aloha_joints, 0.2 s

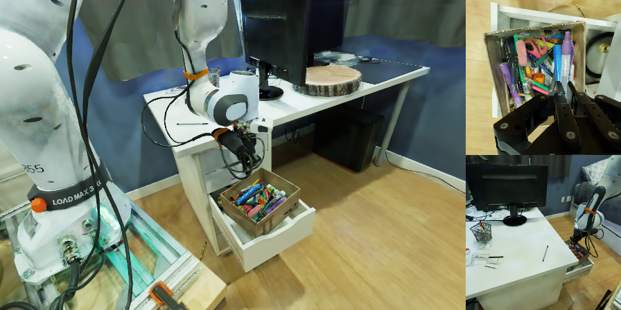R joints -8 39 0 -136 0 174 6, 454 -59 -84, -2 1 -100, 24 97 1, 11. Camera -33 -487 432, 58 59 -57, 66 -74 -9
[-0.139, 0.685, 0.006, -2.371, 0.006, 3.044, 0.112, 0.12]

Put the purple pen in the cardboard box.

[-0.149, 0.861, -0.005, -2.252, 0.038, 3.116, 0.150, 0.00]
